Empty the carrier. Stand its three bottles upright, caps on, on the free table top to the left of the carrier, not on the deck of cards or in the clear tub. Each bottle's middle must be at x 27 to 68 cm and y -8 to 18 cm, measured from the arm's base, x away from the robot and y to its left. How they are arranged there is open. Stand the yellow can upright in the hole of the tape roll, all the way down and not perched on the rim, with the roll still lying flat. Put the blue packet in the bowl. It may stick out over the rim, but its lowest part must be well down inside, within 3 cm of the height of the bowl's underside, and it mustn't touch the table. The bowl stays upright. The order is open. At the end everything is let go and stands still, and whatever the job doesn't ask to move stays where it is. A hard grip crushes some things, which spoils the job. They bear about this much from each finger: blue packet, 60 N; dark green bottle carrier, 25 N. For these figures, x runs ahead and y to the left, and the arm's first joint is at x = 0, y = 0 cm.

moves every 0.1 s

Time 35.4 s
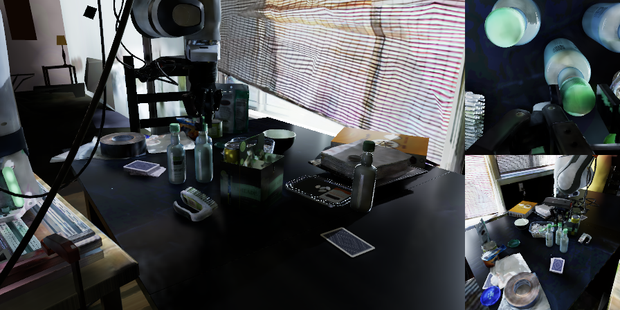C520 R478563475499600500559500581039e411420418

R501500500499500499520
R500500499499500499511
R501500498
hold
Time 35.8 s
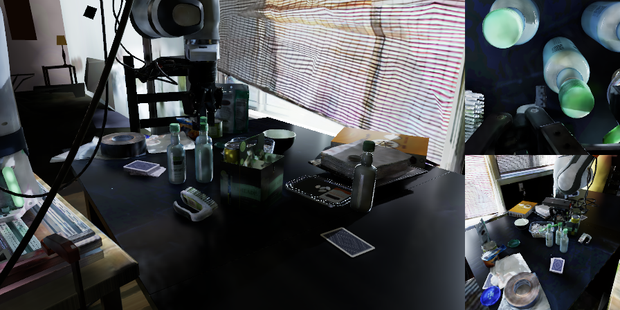C520 R478562475500600499559500581054e411420418

hold
hold
hold
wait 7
R499486500500500500533
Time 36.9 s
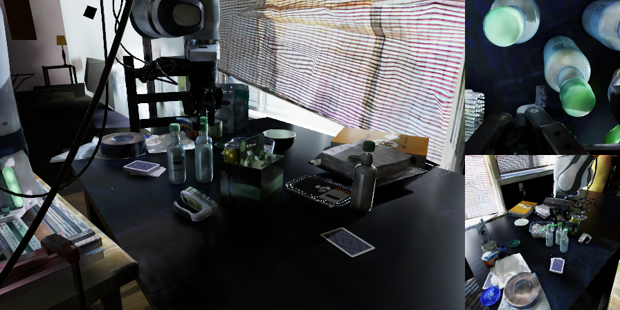C520 R479562475500600499559500581056e410420418

R499472500500500500533
R505449491500500501530
R509431480500500501521
R523444457500500501512
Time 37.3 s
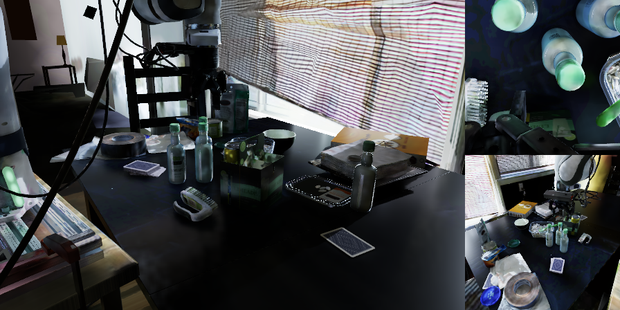C520 R480554474501600500560500580084e407418414

R534464436
R541489421
R542506415498498503500
R534511428498497503500
